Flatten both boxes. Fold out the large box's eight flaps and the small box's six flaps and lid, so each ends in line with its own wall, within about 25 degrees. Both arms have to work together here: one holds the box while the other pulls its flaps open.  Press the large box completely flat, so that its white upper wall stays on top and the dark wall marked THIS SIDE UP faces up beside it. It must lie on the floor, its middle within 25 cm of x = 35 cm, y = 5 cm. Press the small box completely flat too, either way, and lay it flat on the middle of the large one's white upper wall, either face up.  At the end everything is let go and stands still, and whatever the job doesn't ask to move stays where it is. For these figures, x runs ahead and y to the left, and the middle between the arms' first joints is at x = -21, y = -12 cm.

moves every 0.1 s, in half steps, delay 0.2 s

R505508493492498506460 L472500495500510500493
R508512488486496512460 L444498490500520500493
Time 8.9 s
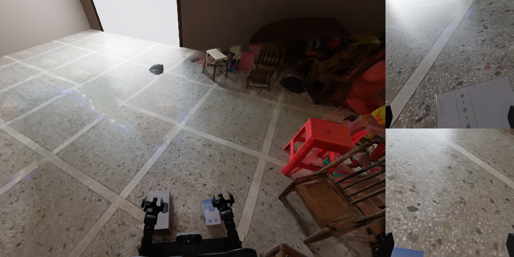C545 R544796380493537593594472518099e573790263 L426796373491535593595532497099e412789252

R518512485485498513466 L403498485500518506500
R522508489490500506486 L427510485498508504500
R525512487488498507500 L442524481489506493500
R522520479480496517500 L448524479486510480500
R530516483485500507500 L433518483489504493500
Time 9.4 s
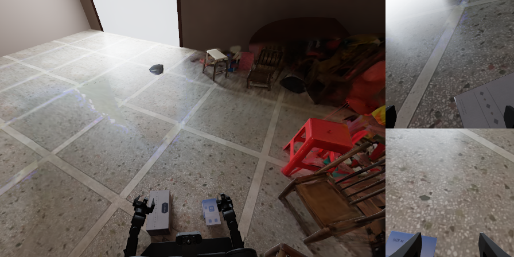C545 R543800377484548586596488525050e575789261 L416794371510535593594526480092e398782250

R527516482484498509500 L442518487484492487500
R522526476476494518500 L476522487478490471500
R538532473473496518500 L483522489480488470500
R539538472471498519500 L477518491480484470500
R536538472473496518500 L485520492479484468500
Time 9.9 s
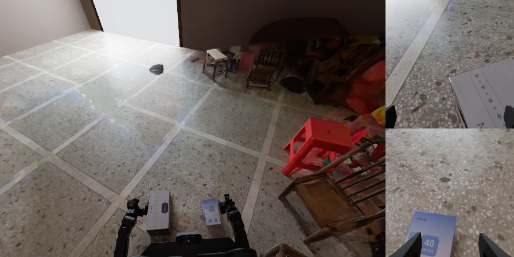C545 R547806371471560574595511529050e579787260 L404797368515546588598507480092e393778248

R535538473473496518500 L489516496481484469500
R539538472470496517500 L490512501483484470500
R535536473471496519500 L492510499483484470500
R536536475473498518500 L493510498481482469500
R536536475471498519500 L493512498481482469500
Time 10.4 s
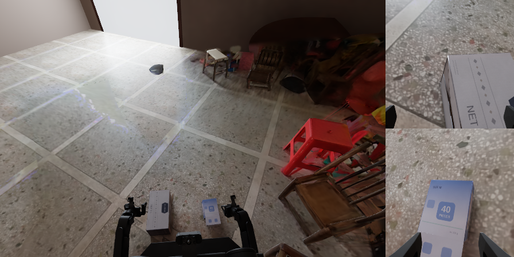C545 R551815363453569555588538528050e586784259 L401801365518558579597478494092e396781249

R536536475471496519500 L496510501484484469500
R540536479473496518500 L494510500483484470500
R544536481472496516500 L494512500481484469500
R541532484472496516500 L497512500481484469500
R532536489473496518500 L496514501481482469500
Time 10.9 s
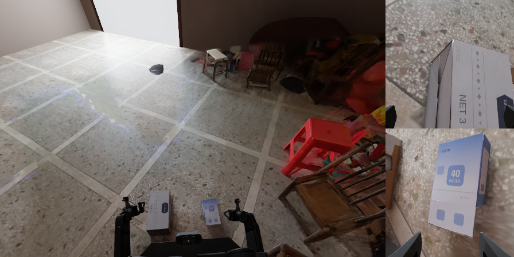C545 R555825353435569533576563519050e590781261 L399805363524567571588454514092e400783252

R522546486474496519500 L498514501481482469500
R501558492480498514500e518490540 L501514502482484473500
R483566496485498507500e509494539 L501512502485486476500
R479560494488494505500 L503512500489488478500
R472554508 L501514502488488479500
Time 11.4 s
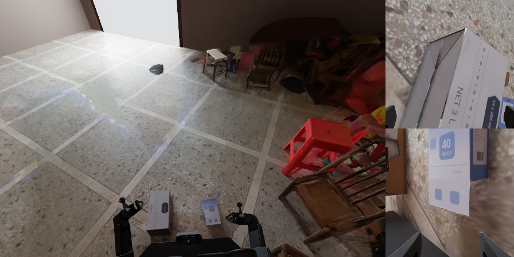C545 R555837348424563517565576507050e592780267 L398808362530573562571440536092e403785257

R461556512 L504518502485486476500e494498515
R450550506 L504512505488488479500e489494515
R470526505 L502520499482490481500
R491504508 L501524502479484476500
R498494513 L505534506478480477500
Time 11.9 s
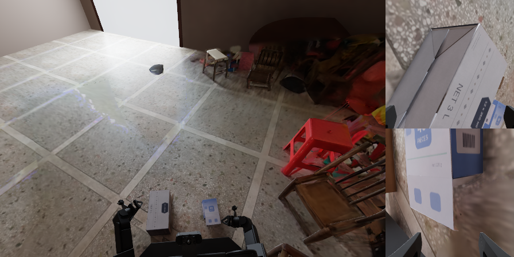C545 R549849347423562515563577505050e589782272 L397813360536575555553435554092e403785261

R496492514 L511542507476478478500e496498527
R496494514 L518552506473478478500e498498528
R496494514 L518556503472482482500
R496496511 L509552508473478484500
R497498503 L515554508475478482500
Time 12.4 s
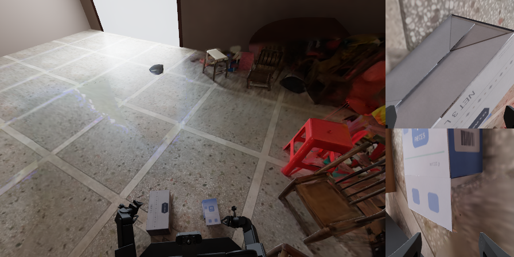C545 R549849349423562516564577506050e589782273 L398823360539579547530441575092e403785267

L525558508473478481500
L522560505470478480500e506496542
L521556506473478481500e503494544
L517556504472480482500
L514552504473480484500
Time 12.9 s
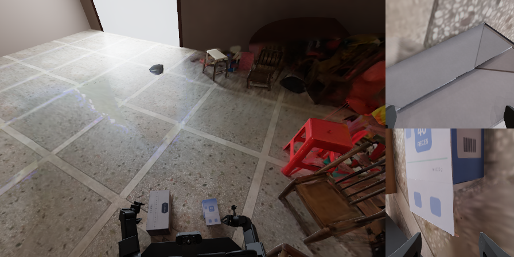C545 R549849349423562516564577506050e589782273 L401836362542583536505458591092e406785276

L521544506477482482500
L521536503481484484500
L514524501489490491500
L515518503492494491500
L517516504491492489500
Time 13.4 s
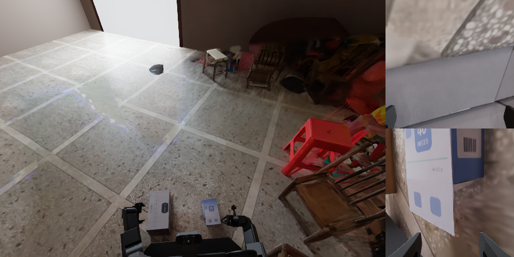C545 R549849349423562516564577506050e588782273 L401845362545585528489474596092e407783285

L516516507491492489500
L516516507492492491500
L517516504492492491500
L519516504492492491500
L518512506494494492500
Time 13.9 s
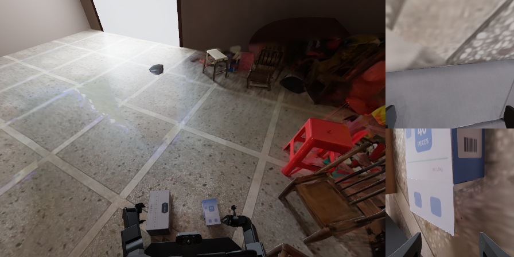C545 R549849349423562516563577506050e588782273 L401849362547585525482482597092e407782289

L518506506496496493500
L515502506499498493500
L514500504
L512498505
L511498507
